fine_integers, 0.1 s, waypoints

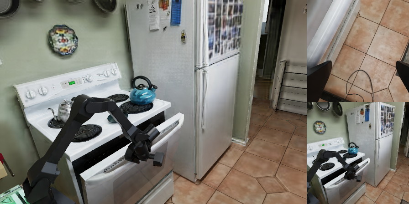R 444 -90 -109, 38 13 -92, 26 -96 -2, 86. Camera -159 -583 536, 76 53 -38, 55 -83 -7
44440,-9022,-10887,-29771,-3938,-6083,8565

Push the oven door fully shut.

44780,-6573,-10193,-29812,-3793,-6125,8575
